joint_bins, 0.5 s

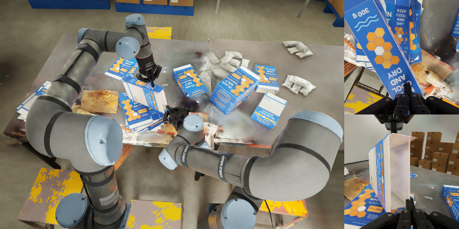R joints -36 -91 -130 -153 -68 181, 499 -23 189, 84 50 -22, 52 -85 7, 2. L joints -97 -108 -74 -96 79 -37, 560 54 292, -16 -18 -97, 52 -85 8, 1. Camera -113 -49 1037, 56 0 -83, 3 -100 2

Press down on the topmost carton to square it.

128 128 128 128 128 128 1 129 129 128 127 128 129 0
